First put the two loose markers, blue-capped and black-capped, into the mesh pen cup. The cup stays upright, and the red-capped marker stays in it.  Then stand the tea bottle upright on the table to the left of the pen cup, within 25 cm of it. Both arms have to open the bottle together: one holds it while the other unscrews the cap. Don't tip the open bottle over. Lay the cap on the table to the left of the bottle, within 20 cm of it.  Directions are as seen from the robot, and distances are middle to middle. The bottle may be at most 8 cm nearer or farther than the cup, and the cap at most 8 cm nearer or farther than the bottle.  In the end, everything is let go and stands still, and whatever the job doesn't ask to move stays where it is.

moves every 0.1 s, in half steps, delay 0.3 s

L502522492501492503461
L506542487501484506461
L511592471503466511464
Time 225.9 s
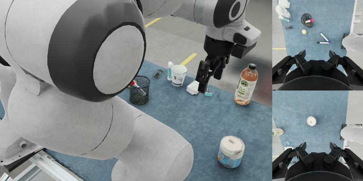C538 R555624407498600498435497424085e480537319 L457620490502600499439500421085e382537397

L514634457505452515474
L516668447506440518484
L515682441506434518494
L515684441506432518500
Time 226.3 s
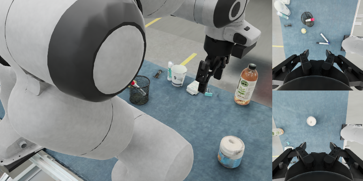C538 R555624407498600498435497424085e480537319 L458625488499600499446499416057e384536398

L514682443505432519500
L515674448504432517500
L517668449502434515500
L515636460500448512500
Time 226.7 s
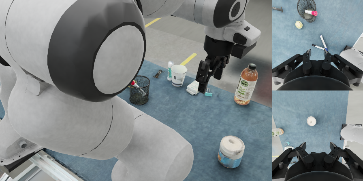C538 R555624407498600498435497424085e480537319 L461650479489599501475499403046e394533403

L512606470499460509500
L508564486500476507500
L508532498501486503500
L509512505502492501500
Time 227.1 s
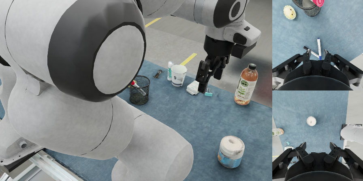C538 R555624407498600498435497424085e480537319 L463672472481598499504500400046e409529416

L505502508
L503502507
L500502504
L501502503
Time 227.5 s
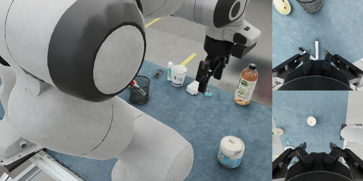C538 R555624407498600498435497424085e480537319 L463678470480598496512499401046e415529424

hold
hold
hold
hold
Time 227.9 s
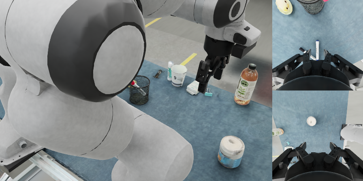C538 R555624407498600498435497424085e480537319 L464678471479598497513500401046e415529424

L496516500
L494528499
L488552497
L483574494
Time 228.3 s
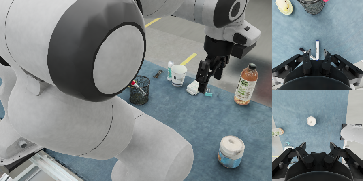C538 R555624407498600498435497424085e480537319 L464678471479598498513500401046e416529424

L480580490
L481578489
L487560487
L491544492
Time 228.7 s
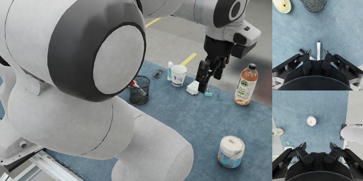C538 R555624407498600498435497424085e480537319 L463684472479598500512502401046e419530431

L494524499
L497510505
L498502508
L496500510
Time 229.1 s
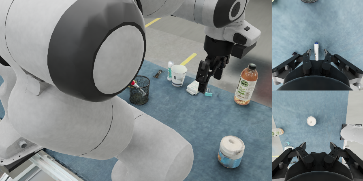C538 R555624407498600498435497424085e480537319 L461693469479598498512500401046e423532442

L495500509
L495500509
L496500507500500500460
L498500503500500500460
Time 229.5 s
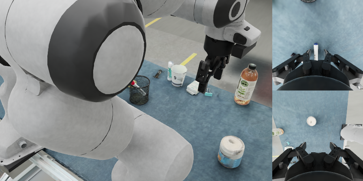C538 R555624407498600498435497424085e480537319 L461694469480598497512500401046e424533444

L500500500500500500460
L501500498500502500467
L502500497500502500476
L500498496500502500485
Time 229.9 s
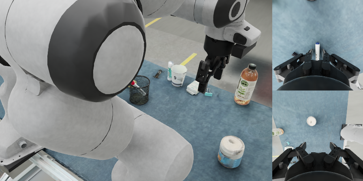C538 R555624407498600498435497424085e480537319 L460694470480598497513500401028e424533444

L499476497500500500486
L499452497500500500486
L506398499
L508348502
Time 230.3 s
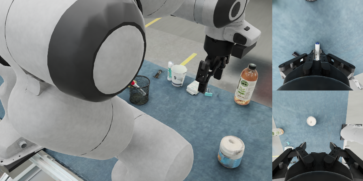C538 R555624407498600498435497424085e480537319 L460694470480598497513500401014e423533443

L519328507503510488490
L531324510501514472490
L540344508494518452490
L542366507488520439490
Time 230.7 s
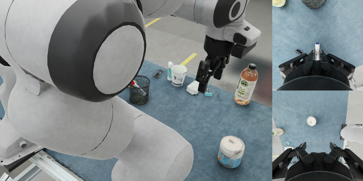C538 R555624407498600498435497424085e480537319 L463684471481598494515497401014e419531432

L549388504486520431490
L554404500483522428490
L561412495482524426490
L569414495482524426490
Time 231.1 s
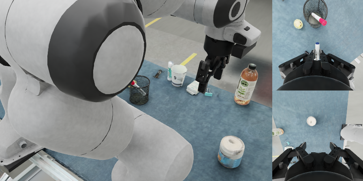C538 R555624407498600498435497424085e480537319 L471661476503600493508493401014e403530413

L577412498483524424490
L584408500482524423490
L594410504483524421490
L602416509483526421490
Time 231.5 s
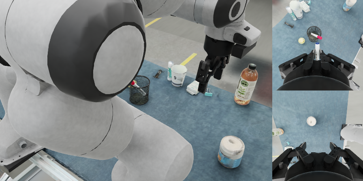C538 R555624407498600498435497424085e480537319 L480649479537592484496485401014e392531412

L610434516483524421490
L617450523484524422490
L620470529485524425490
L620486534487522429490
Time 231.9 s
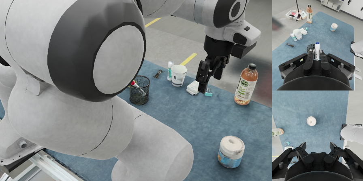C538 R555624407498600498435497424085e480537319 L491637481566570473480481404014e389531420

L602498532492518444490
L583506530497512456490
L558504519500508469490
L539494510501506479490
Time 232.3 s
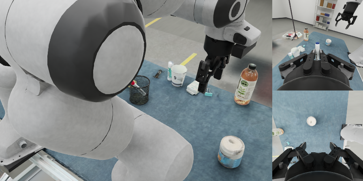C538 R555624407498600498435497424085e480537319 L505632483583540460464482408014e401529433

L526482504500504484490
L520474498499502486490
L518472497499502486490
L516474493501500487490
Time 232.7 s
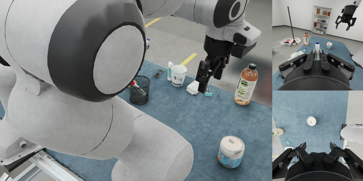C538 R555624407498600498435497424085e480537319 L512636487585531456459485410014e415531442

L513480494502500489490
L508488495501500494490
L505494496
L501496498
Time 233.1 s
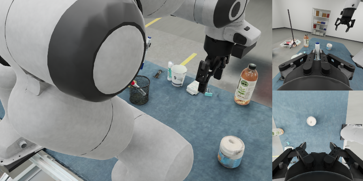C538 R555624407498600498435497424085e480537319 L513634487586527456458487410014e416531442

hold
hold
hold
L491514499
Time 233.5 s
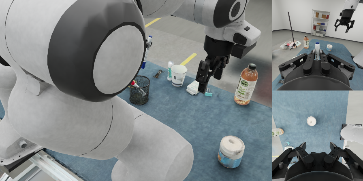C538 R555624407498600498435497424085e480537319 L514633487586526456458488410014e417531442

L485528498
L476558497
L468584495
L469604493
L471614494
L475616494
L479614496
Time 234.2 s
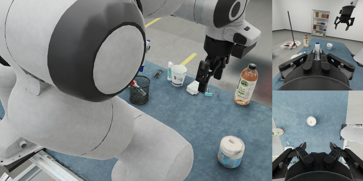C538 R555624407498600498435497424085e480537319 L512638486586526456458489410014e420532444

L480606497
L485598498
L492576502
L496558502
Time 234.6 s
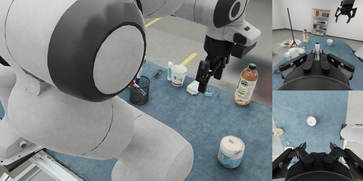C538 R555624407498600498435497424085e480537319 L508653485586526457458488410014e430537450

L501536503
L503522502
L503512502498502499518
L503508502498502499518
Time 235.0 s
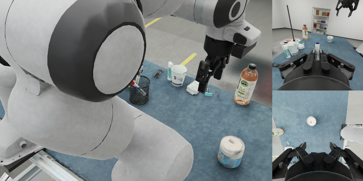C538 R555624407498600498435497424085e480537319 L506664484586526457458488410014e437542455

L502508501498500499518
L500510500497500501509
L501510498
L501508498
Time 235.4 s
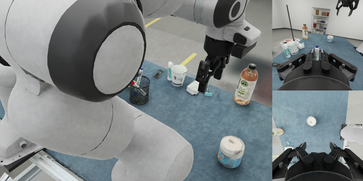C538 R555624407498600498435497424085e480537319 L506664485586526456458489410027e438543456

L500504500
hold
hold
hold
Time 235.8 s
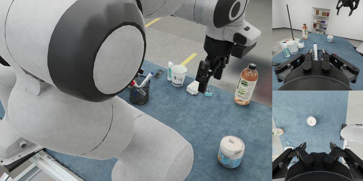C538 R555624407498600498435497424085e480537319 L506666485586526456458488410032e439543457

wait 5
L490488505
L479478511
L451460522
L426442529
L411444530496496514514
L409454522493488526514
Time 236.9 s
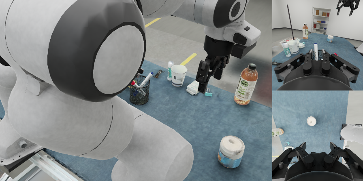C538 R555624407498600498435497424085e480537319 L506665486586526456458488410032e438543458

L419474506490478543511
L430490495489474556500
L439500484487470563500
L444504480486468564500
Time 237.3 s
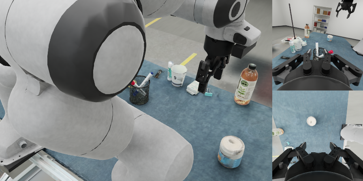C538 R555624407498600498435497424085e480537319 L494661492585531458461484409045e430539456

L445506478488468565500
L444510480488468565500
L445514483489468564500
L446516485489466564500
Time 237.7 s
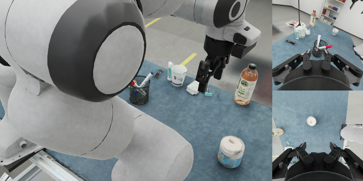C538 R555624407498600498435497424085e480537319 L486663493577554467481470406046e418533446

L446518488491466565500
L446520488491466565500
L449518492493466566500
L447520495494466564500
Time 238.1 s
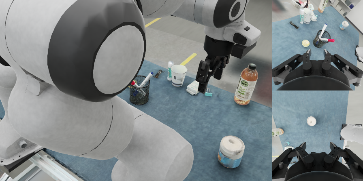C538 R555624407498600498435497424085e480537319 L478666492560575473507461408046e410530439

L444520499494466564500
L443520500496466563500
L444522503495464565500
L447524503495466565500
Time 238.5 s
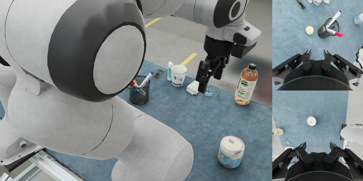C538 R555624407498600498435497424085e480537319 L470670491535590474533462413046e408529436

L449526504493466566500
L451528507491466567500
L453528511491468565500
L457528513492470563500
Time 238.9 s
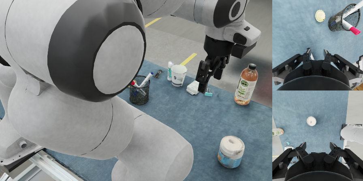C538 R555624407498600498435497424085e480537319 L462673489509596474557474422046e410530437

L467524515495476551500
L478520517498482541500
L490512517500490526500
L496506514502494515500
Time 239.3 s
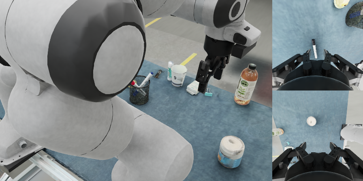C538 R555624407498600498435497424085e480537319 L454676488484593467574489433046e417531441

L502500513504498509500
L501496510503498507500
L501496510504500505500
L501496510504500505500
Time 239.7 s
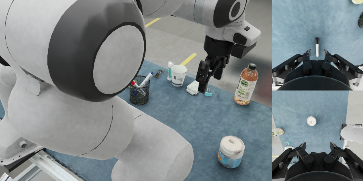C538 R555624407498600498435497424085e480537319 L452679489475590464578497438046e422533446

L502498508
L502498504
hold
hold
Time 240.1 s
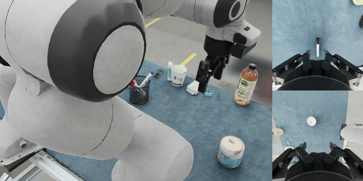C538 R555624407498600498435497424085e480537319 L452679490473590465578499438046e423533446

hold
hold
hold
hold
